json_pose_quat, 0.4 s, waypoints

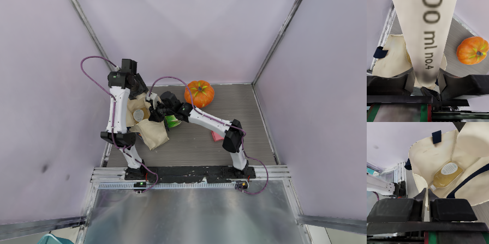R 259 218 259, 13 91 -39, 96 -22 -19, 7. L 380 275 327, 56 14 -81, 46 -87 17, 59. Camera -170 16 951, 50 2 -87, -1 -100 -3
{"right": {"position": [0.259, 0.218, 0.259], "rotation": [0.404, -0.684, -0.478, -0.376], "gripper": 0.007}, "left": {"position": [0.380, 0.275, 0.327], "rotation": [0.006, 0.918, 0.251, 0.306], "gripper": 0.059}}

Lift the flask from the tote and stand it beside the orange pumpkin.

{"right": {"position": [0.251, 0.216, 0.259], "rotation": [0.410, -0.682, -0.483, -0.364], "gripper": 0.018}, "left": {"gripper": 0.049}}
